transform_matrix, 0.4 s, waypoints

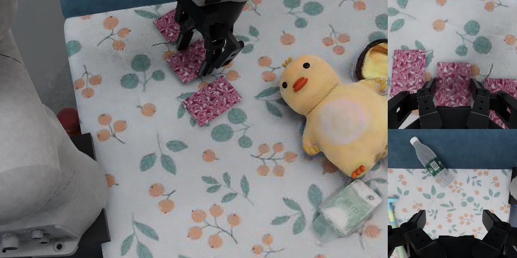R 327 -260 316, 1 0 -100, -100 2 -1, 85. L 253 430 24, -36 -15 -92, -39 92 0, 52. Camera 153 -8 769, 8 38 -92, 97 -23 -1
right matrix: -0.017 -1.000 0.011 0.327 -1.000 0.017 0.003 -0.260 -0.003 -0.011 -1.000 0.316; gripper: 0.085
left matrix: -0.851 -0.385 -0.356 0.253 -0.356 0.923 -0.147 0.430 0.385 0.001 -0.923 0.024; gripper: 0.052

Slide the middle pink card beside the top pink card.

left matrix: -0.853 -0.378 -0.360 0.253 -0.349 0.926 -0.146 0.432 0.388 0.001 -0.922 0.022; gripper: 0.066
